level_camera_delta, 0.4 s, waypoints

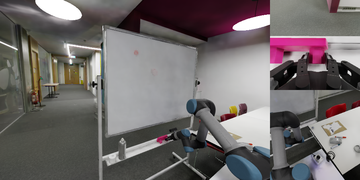R 391 696 1145, -38 64 67, 87 0 49, 34. Camera 654, 0 13 99, 100 -3 0

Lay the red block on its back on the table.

R503487496500500500466
